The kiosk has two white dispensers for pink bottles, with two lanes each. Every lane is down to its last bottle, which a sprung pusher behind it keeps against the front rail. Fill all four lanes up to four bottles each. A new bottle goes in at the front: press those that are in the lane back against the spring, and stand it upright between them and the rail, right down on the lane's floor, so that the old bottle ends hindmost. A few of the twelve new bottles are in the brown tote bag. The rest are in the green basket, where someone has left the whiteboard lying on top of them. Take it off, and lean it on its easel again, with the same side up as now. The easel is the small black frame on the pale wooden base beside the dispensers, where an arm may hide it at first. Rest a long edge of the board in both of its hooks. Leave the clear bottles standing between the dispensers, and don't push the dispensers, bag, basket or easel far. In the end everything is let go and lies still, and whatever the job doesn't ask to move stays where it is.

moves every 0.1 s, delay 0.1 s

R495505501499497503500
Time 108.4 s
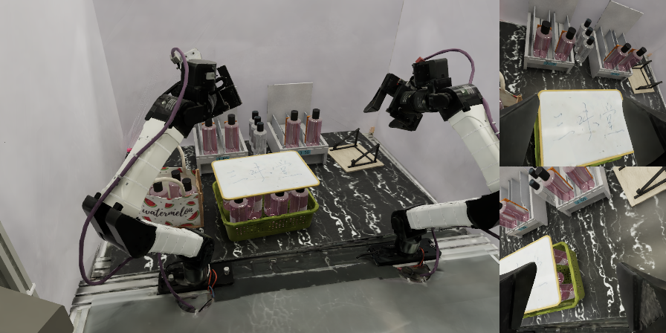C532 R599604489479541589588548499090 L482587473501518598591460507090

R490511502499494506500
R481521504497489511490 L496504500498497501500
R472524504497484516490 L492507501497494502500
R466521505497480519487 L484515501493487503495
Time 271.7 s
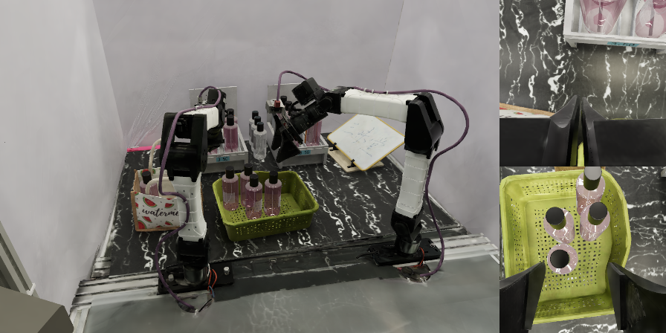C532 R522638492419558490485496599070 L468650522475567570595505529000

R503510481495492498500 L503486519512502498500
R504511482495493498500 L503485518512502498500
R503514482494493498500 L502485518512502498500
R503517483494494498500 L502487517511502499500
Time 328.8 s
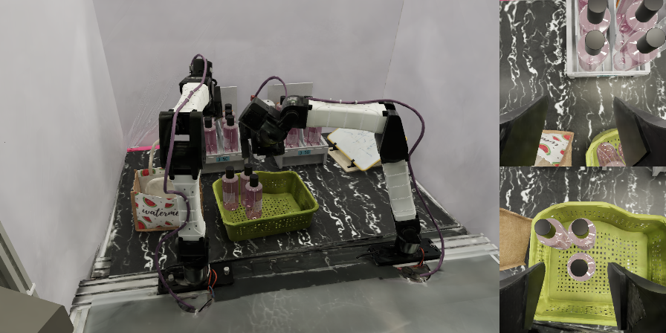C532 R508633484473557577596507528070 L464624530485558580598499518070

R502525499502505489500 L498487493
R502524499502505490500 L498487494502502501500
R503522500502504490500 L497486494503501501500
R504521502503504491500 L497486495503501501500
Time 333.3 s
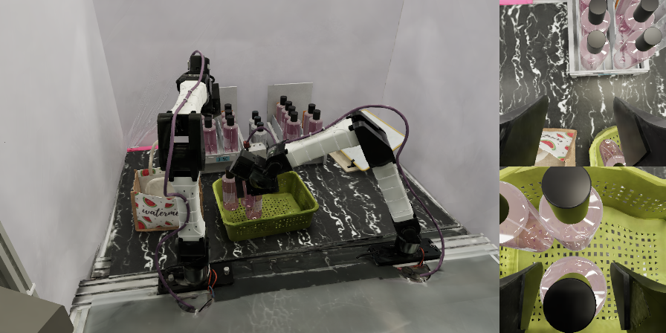C532 R507669487482557580597498523070 L464621528487556582599500517070

R498510499498499499460
R499510499498499499460
R499510499498499499460
R499509499498499499460
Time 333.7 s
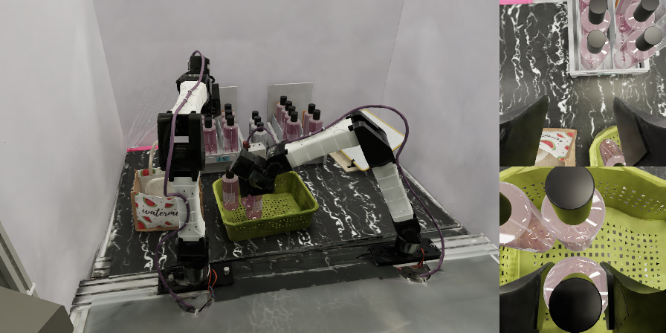C532 R507669487481557580597498524051 L464621528487556581599500517070

R500510499
R500509499
R500509499
R500509499
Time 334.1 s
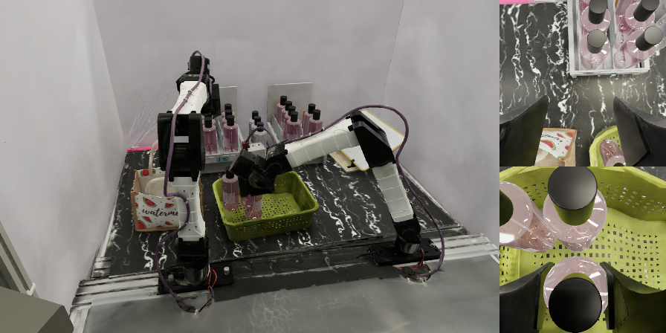C532 R506669487481556580597498524051 L464621528487557581599500517070

R500497499
R501485499
R500461499
R500437498
R504418495499500500490
R504424497502501503490
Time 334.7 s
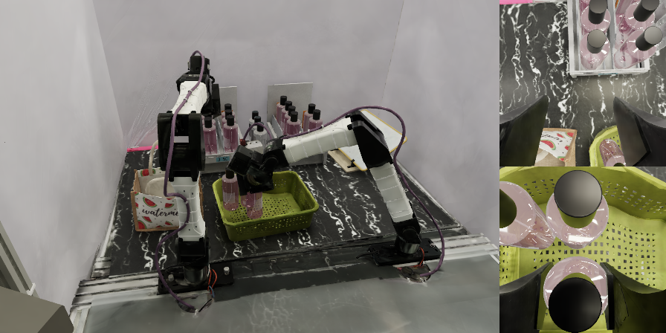C532 R506666486483561577597495526051 L464621528487557581599500517070

R511422496502502504490
R525433491500503502490
R534431487499503502490
R544438490500503504490
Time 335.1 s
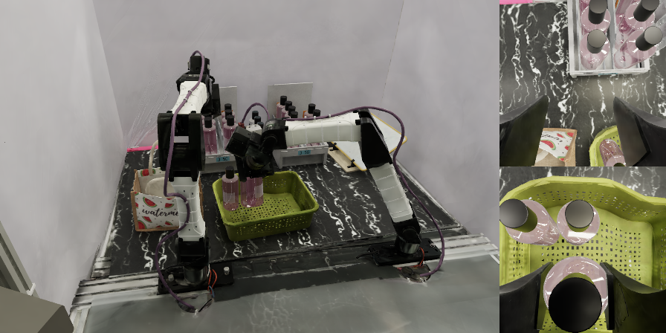C532 R507653485484564575596494525051 L464621528487557581599500517070

R554443494500503505490
R544446497502503508490
R541448508505503509490
R536454520508503509490
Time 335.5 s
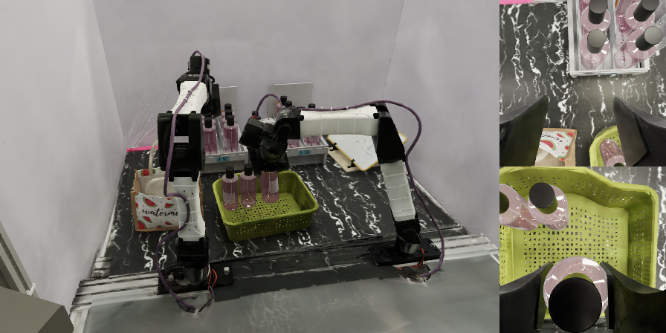C532 R518647482487568573596492525051 L464621528487557581599500517070

R532462523509503508490
R529460530511502509490
R523455534512500511490
R523454540514500512490
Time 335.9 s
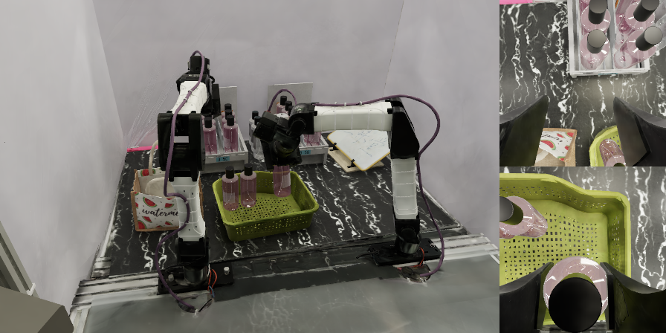C532 R528646489490567574597491522051 L464621528487557581599500517070

R517453532513500511490
R515454533513499511490
R514456533512498511490
R519458537512499510490
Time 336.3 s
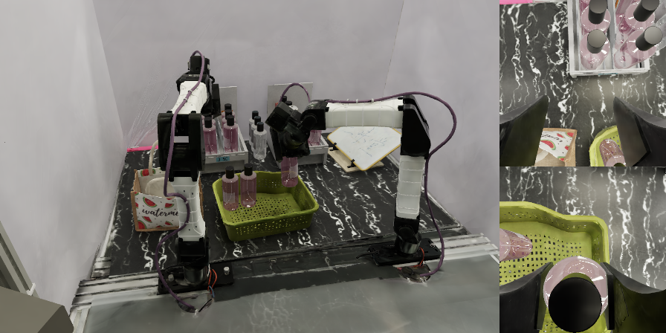C532 R535645499489563577597491521051 L464621528487557581599500517070

R517457532512500510490
R516455533512500511490
R515456533512499511490
R519457537511498511490
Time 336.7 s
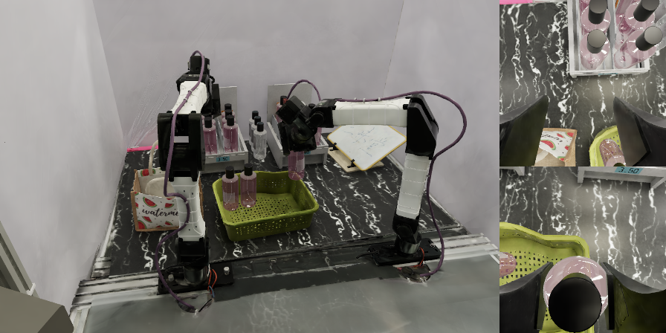C532 R542645509490561578598491520051 L464621528487557581599500517070

R516457532511499510490
R517456532511499510490
R514455532511498510490
R516456535511498510490
